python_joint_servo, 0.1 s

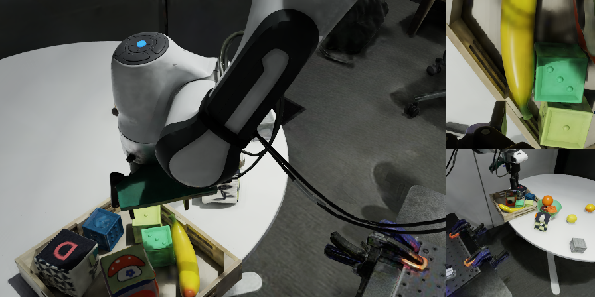R joints 0 19 9 -130 -16 151 69, 546 82 152, 7 -8 -99, 73 69 0, 88. Camera 149 545 830, 38 -64 -66, -86 -51 0
arm.servo_j([0.006, 0.336, 0.156, -2.265, -0.273, 2.641, 1.210])
arm.gripper.move(0.088)

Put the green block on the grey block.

arm.servo_j([0.031, 0.367, 0.127, -2.249, -0.314, 2.663, 1.262])
